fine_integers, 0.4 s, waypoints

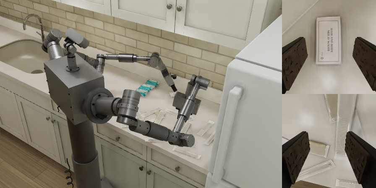R 513 -224 93, -4 14 -99, 47 -87 -14, 43. L 712 84 75, 43 -20 -88, -44 -90 -1, 55. Camera -553 -1268 1275, 48 67 -56, 81 -59 0
51341,-22354,9251,-29058,-7373,5,4290,71191,8445,7480,28767,-6672,7236,5537

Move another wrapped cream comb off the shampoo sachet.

51182,-25023,8174,-30410,-7563,151,4233,70989,8683,6871,28791,-6538,7170,5524
